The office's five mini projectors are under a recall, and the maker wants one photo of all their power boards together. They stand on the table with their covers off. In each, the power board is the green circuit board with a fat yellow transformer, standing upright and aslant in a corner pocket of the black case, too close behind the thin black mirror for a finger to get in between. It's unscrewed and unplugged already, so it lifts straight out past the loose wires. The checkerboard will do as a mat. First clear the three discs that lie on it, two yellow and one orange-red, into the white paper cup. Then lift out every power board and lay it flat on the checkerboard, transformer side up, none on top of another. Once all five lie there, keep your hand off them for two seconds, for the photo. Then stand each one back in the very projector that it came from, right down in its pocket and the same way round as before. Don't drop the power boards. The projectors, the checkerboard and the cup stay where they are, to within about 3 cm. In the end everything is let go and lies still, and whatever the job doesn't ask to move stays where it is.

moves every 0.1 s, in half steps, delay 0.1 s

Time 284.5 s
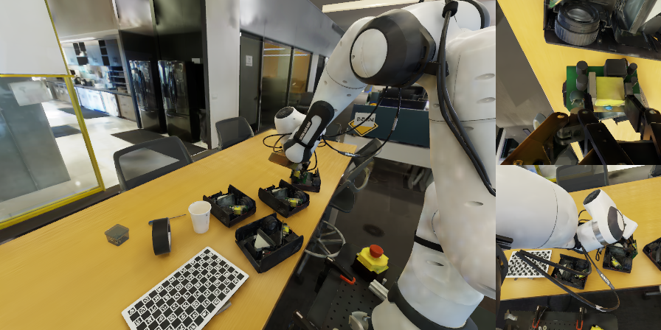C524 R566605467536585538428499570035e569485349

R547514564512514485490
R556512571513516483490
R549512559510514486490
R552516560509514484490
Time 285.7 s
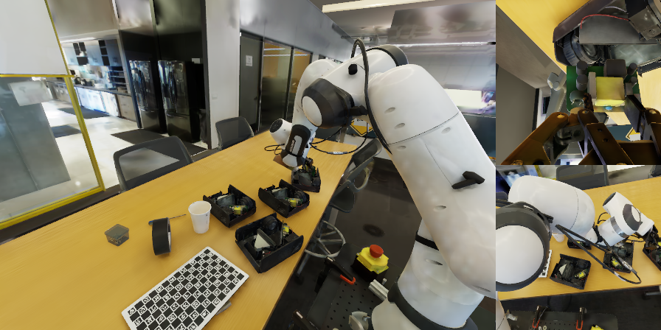C524 R584609492560569540445498584035e555504365

R510534505495502504490
R510532503
R506528500495500504490
R503528497495498504490
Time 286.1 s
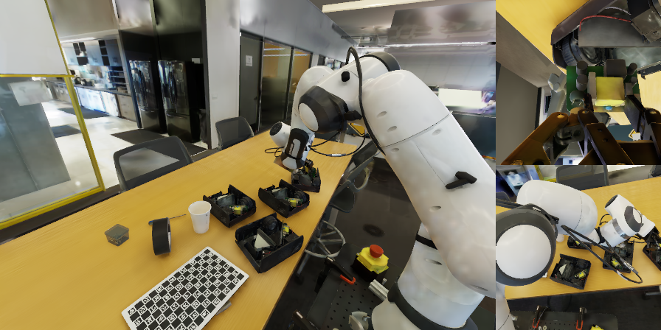C524 R586612494561569540446498584035e554507367

R501530496495498504490
R500530494494498506490
R500526494494498506490
R500522494494498506490
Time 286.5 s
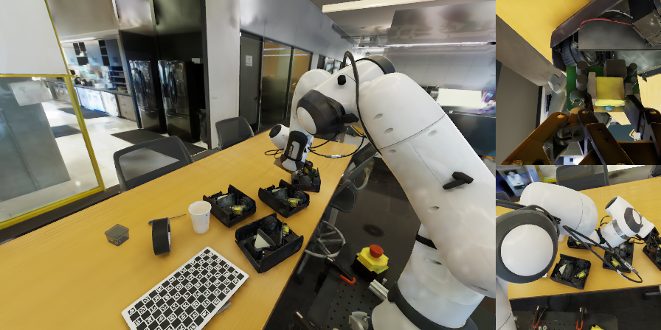C524 R586614494562568540447499585035e553509368

R500518494494498506490
R500516494494498506490
R500516494494498506490
R501516491494498506490
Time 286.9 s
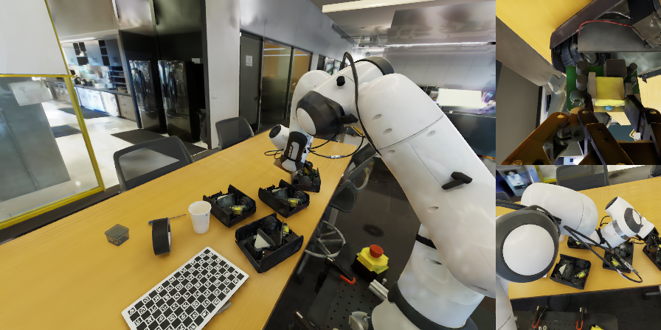C524 R586614494562568539447499585035e553509368

R502512493496498506490
R500506494495496504490
R497500497497496503490
R494496496
